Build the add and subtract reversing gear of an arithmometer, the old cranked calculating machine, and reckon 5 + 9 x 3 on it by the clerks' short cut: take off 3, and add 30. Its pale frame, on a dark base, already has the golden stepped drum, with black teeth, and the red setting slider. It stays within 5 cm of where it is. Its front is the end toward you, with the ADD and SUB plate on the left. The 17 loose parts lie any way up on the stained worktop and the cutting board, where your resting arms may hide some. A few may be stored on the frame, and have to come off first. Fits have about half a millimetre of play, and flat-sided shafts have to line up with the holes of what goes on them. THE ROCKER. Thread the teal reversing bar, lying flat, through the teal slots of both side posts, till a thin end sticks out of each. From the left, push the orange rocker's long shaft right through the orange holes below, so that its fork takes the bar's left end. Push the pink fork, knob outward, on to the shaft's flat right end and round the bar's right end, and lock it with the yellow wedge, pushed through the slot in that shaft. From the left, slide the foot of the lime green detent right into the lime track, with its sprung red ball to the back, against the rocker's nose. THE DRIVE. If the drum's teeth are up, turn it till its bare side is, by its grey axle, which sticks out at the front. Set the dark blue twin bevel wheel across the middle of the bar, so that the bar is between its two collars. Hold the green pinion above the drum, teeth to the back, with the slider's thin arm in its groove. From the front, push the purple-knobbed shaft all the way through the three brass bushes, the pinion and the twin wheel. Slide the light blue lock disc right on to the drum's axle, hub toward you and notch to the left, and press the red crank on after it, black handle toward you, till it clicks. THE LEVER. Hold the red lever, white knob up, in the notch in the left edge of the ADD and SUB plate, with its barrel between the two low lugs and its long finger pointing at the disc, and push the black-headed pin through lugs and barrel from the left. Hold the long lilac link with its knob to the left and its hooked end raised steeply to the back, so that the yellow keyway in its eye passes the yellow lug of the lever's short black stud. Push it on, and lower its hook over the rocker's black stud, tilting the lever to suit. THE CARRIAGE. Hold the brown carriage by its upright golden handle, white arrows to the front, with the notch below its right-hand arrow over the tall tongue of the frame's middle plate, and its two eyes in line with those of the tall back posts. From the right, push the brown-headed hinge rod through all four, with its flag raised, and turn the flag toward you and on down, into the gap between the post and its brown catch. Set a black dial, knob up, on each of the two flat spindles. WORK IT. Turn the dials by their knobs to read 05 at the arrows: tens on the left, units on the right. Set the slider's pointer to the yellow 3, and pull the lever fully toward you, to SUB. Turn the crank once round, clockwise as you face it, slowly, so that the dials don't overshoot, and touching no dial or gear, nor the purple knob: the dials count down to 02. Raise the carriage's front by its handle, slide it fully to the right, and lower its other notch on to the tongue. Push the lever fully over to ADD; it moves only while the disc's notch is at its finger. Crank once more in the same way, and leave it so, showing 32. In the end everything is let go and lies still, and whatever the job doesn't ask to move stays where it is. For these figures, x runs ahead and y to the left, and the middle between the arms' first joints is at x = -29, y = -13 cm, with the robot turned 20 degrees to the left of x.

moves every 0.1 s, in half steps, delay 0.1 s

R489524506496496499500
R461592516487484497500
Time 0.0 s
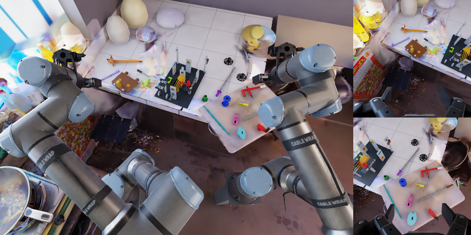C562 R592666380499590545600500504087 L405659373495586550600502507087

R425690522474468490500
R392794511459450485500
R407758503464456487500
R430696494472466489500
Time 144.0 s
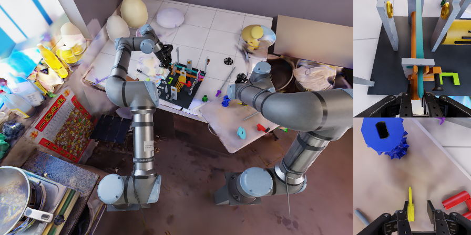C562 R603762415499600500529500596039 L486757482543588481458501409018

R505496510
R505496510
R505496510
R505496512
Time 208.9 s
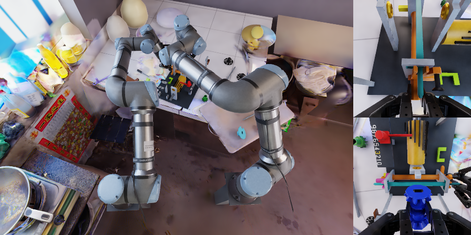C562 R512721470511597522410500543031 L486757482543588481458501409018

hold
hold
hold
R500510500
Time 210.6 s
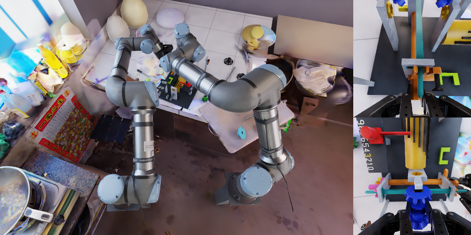C562 R512731470510597523410499543031 L486757482543588481458501409018

R500524500
R500524500
R500524500
R500522500
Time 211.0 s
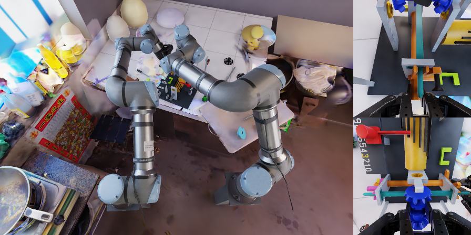C562 R512733470510597523410499543031 L486757482543588481458501409018

R500522500
R500520500
R501520499
R501518499
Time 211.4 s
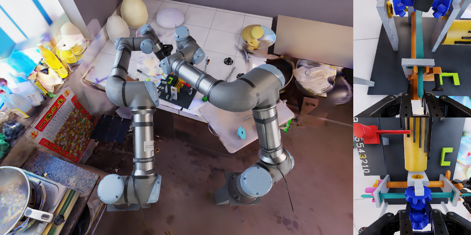C562 R512735470510597523410499543031 L486757482543588481458501409018

R501516499
R500516500
R500516500
R500516500
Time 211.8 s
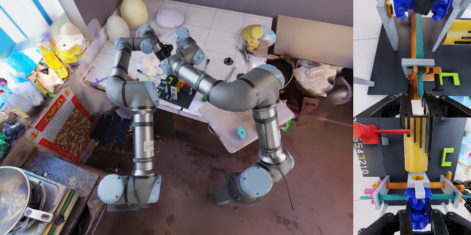C562 R512736470510597523410499543031 L486757482543588481458501409018

R500516500
R500514500
R500512500
R500512500
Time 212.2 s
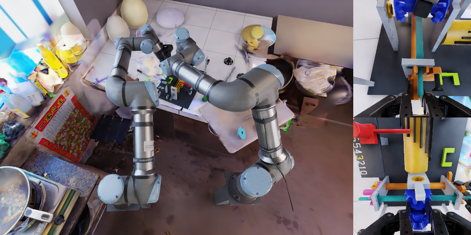C562 R512737470510597523410499543031 L486757482543588481458501409018

R500514500
R500514500
R500512500
R501510499
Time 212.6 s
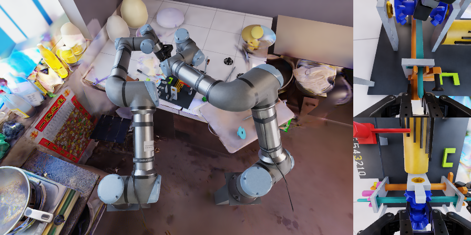C562 R512739470510597523410499543031 L486757482543588481458501409018

R501508499
R501506499
hold
hold
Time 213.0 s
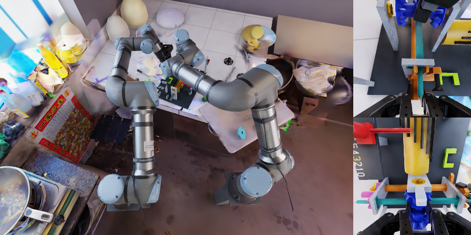C562 R512740470510597523410499543031 L486757482543588481458501409018

hold
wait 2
R500500500497500500514
R500500500497500500509
R500500500499500499509
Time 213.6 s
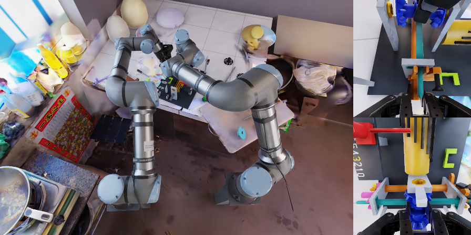C562 R512740469510597523410500543031 L486757482543588481458501409018

R499500501500500500509
R499500501500500500509
hold
hold
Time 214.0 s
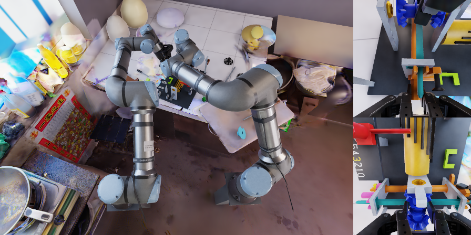C562 R512740469510597522410500543040 L486757482543588481458501409018

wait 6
R500488497
R500476494
R498464490
R495454490
R495456490
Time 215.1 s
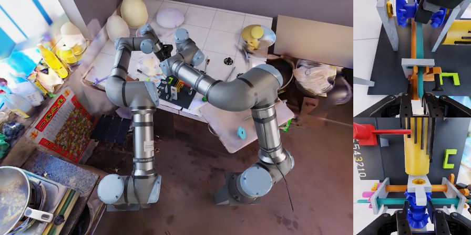C562 R512739469511597522410500543040 L486757482543588481458501409018

R495454490
R495452490
R495450490
R494448489
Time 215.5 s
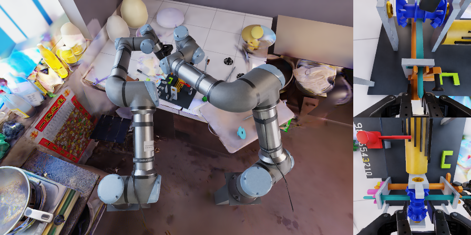C562 R511734468511597522410500543040 L486757482543588481458501409018

R494450489
R494450489
R494448489 L501498499501500499490
R494446489
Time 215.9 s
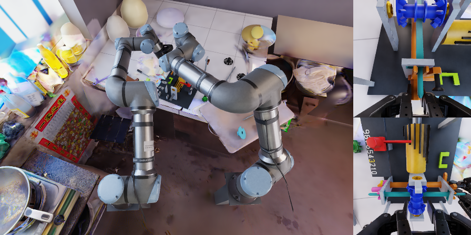C562 R511729467511597522410500543040 L486757482543588481458501409018

R494446489 L501498499504500498490
R495452490
R495464493 L501498499505500497490
R498476496 L501498499505500497490
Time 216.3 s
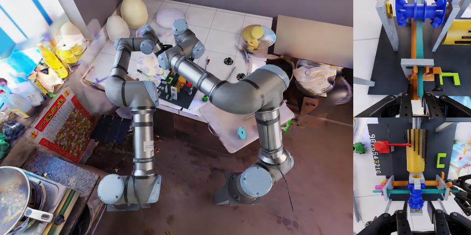C562 R510723465511597522410500543040 L486757482544588482458503409018

R499484499 L501498499505500497514
R499490499 L501498499504500498510
R499492499 L501498499501500499510
R499492499 L501498499501500499510
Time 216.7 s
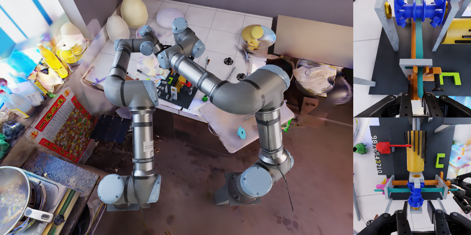C562 R510722465511597522410500543040 L486757482545588484458505409021

R500494500
R500494500 L496496502
L496496502
L496498502
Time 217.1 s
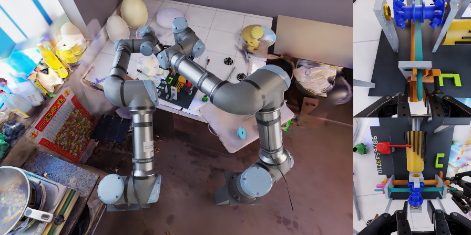C562 R510721465510597522410500543040 L487757482545588484458506410028

hold
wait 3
L497492500
L493486502
L490480505
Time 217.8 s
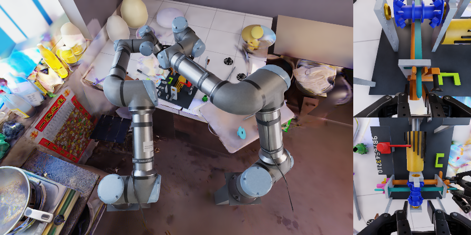C562 R510720465510597522410500543040 L486757482545588485458506409028

L488476505
L488474505
L488476505
L490478505
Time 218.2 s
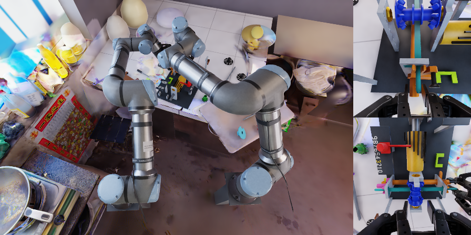C562 R510720465510597522410500543040 L485755483545588484458506409028

L492480503
L492482503
L492484503
L492484503
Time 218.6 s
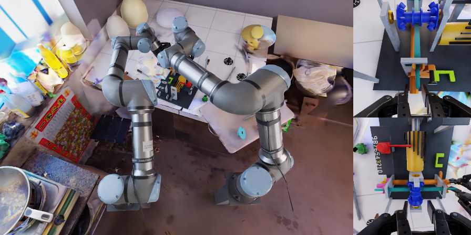C562 R510720465510597522410500543040 L484753483545588484458506409028

L493484502
L493486502
L495486503
L496488502
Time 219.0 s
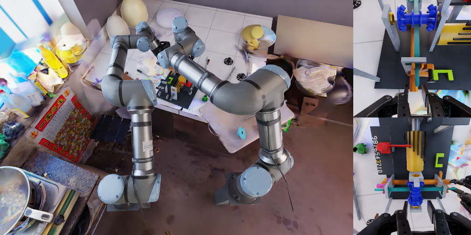C562 R510720465510597522410500543040 L483751483545588484458506409028

L496490502
L496490502
L496492502
L496490502
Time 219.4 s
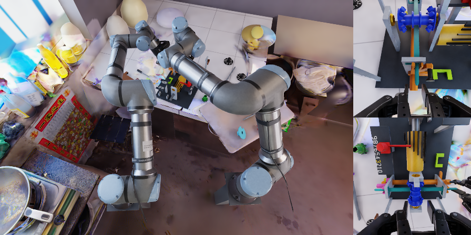C562 R510720465510597522410500543040 L482750484545588484458506409028

L496490502
L496490502
L496490502
L496490502
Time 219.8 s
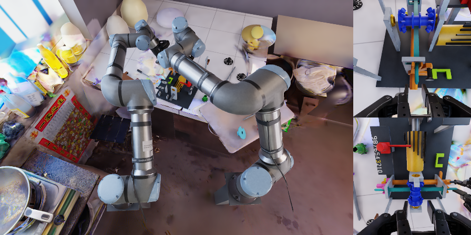C562 R510720465510597522410500543040 L482749484545588484458506409028

L496492502
L496492502
L497494500
L499496501
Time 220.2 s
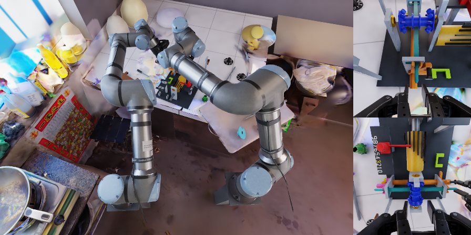C562 R510720465510597522410500543040 L481748484545588484458506409028

hold
hold
L487488499500498503500
L451466494500494506500
L397428484501486511500
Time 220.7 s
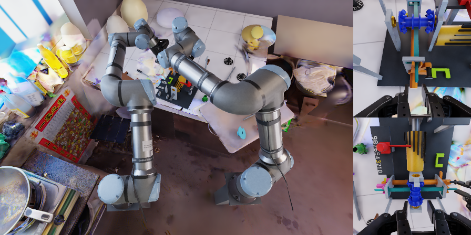C562 R510720465510597522410500543040 L481747484545588485458506409028

L335384463501476517500
L274344436501466523500
L309368441501472520500
L277346411502464525500
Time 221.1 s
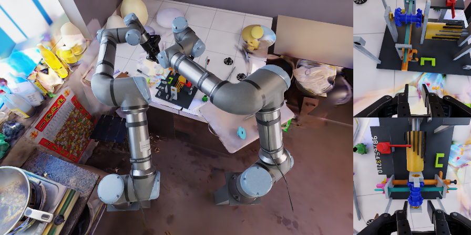C562 R510720465510597522410500543040 L464735481541591489465504406028

L335388426500474518500
L296364389500466524500
L346398409500472518500
L308372364500464524500
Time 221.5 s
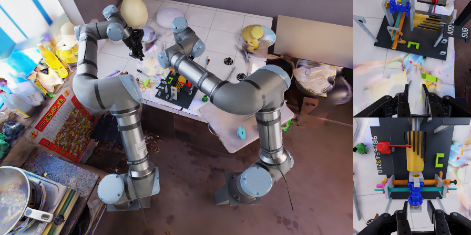C562 R510720465510597522410500543040 L440718471533594494477502403028

L355404390500472518500
L322382342499462526500
L366412373498470520500
L339398325499462526500
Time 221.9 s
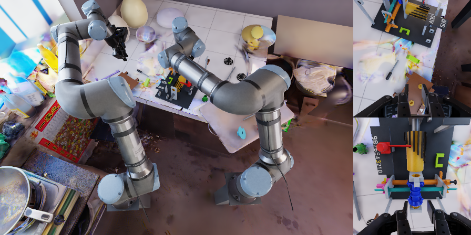C562 R510720465510597522410500543040 L420704457525597498491500400028

L331392286498456530500
L364416318497464524500
L367418291497460527500
L382430283496458526500
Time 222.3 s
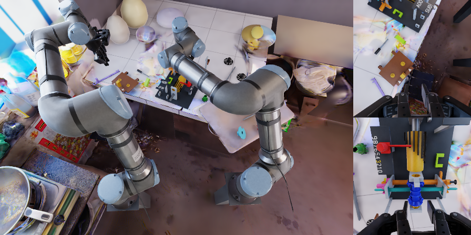C562 R510720465510597522410500543040 L401692435514599500507500400028

L395438281496458526500
L413450297496462523500
L438466341497470519500
L461482393498480511500
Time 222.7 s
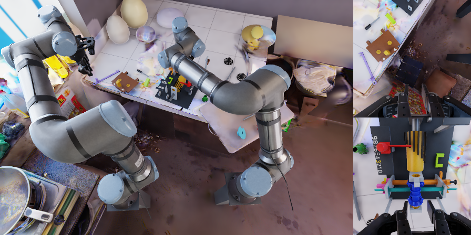C562 R510720465510597522410500543040 L388683410504600501523500403028

L479492439499488507500
L491500468500494503500
L495502485
L498504493
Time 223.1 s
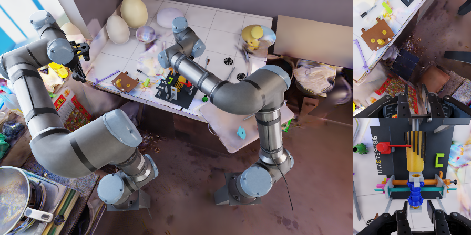C562 R510720465510597522410500543040 L384681400500600500529500404028

L500504497
hold
hold
R496502496
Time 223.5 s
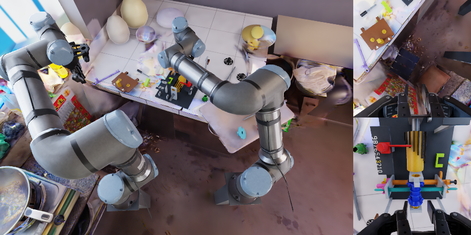C562 R510720465510597522410500543040 L384682399500600500530500405028

R485504481496500496500
R468510461491500489500
R449512434483498483500
R432514408477498474500
R421514381474496466500
